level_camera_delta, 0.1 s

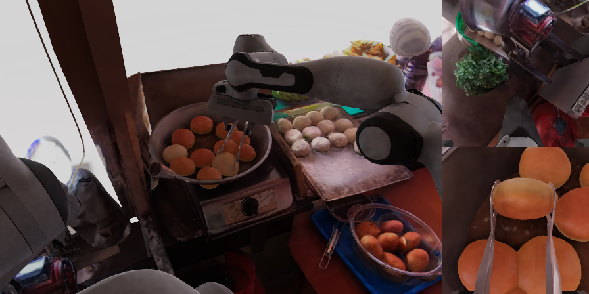R 54 757 911, -10 95 -30, -95 0 32, 51. L -307 576 342, 1 100 0, 50 0 87, 78. Camera 983, 0 67 74, 100 0 0

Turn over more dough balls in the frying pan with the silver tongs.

R498483497504500499499
